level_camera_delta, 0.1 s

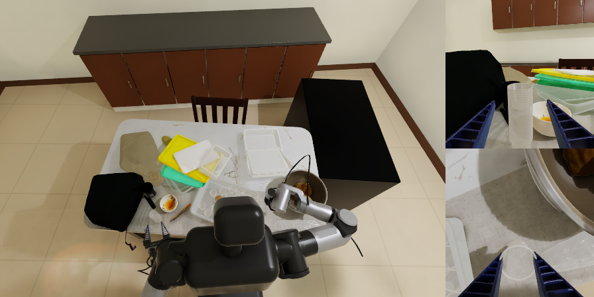R 289 1235 365, 10 97 21, 91 0 -42, 41. L -361 1201 257, -24 -26 94, 97 0 25, 70. Camera 1330, 0 85 52, 100 0 0

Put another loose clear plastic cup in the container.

R478470507501486500498 L500500500500500500501
